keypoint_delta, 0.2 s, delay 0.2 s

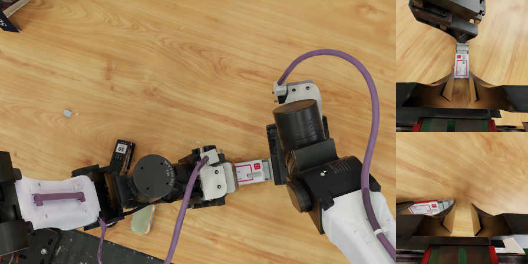R 171 736 74, 10 92 37, 98 -16 13, 39. L 51 740 51, 91 38 16, 17 1 -99, 39. Camera 759, 0 99 17, 100 0 0

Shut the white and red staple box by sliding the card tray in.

R506500501505499500486504498 L500500500499500504501500496
